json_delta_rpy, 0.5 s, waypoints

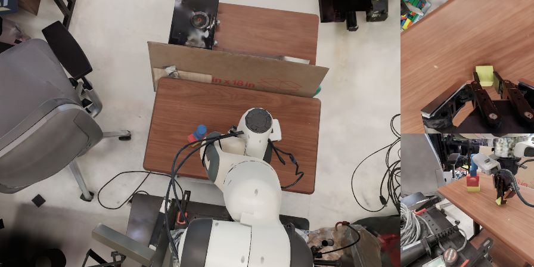R 554 -19 27, 0 -1 -100, 44 90 -1, 29. Camera 314 94 1239, 20 4 -98, 18 -98 0

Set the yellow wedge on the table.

{"arm": {"position": {"x": 1.3, "y": 0.4, "z": -7.3}, "rotation": {"roll": 1.1, "pitch": -0.3, "yaw": -1.4}, "grip": 0.00}}
